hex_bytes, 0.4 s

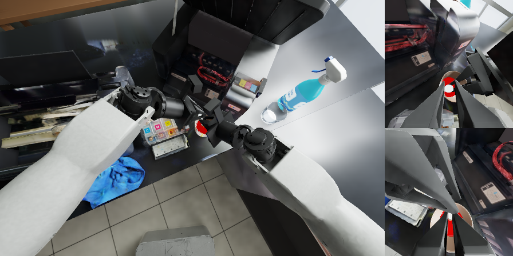R 76 471 167, -53 66 53, 71 1 71, 8. L 64 438 182, 82 55 14, 37 -33 -87, 21. Base. Camera 535, 8 96 29, 100 -8 0

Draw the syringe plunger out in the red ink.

800800800800800800FFF7DE7CB80281A7FE809C49800800800
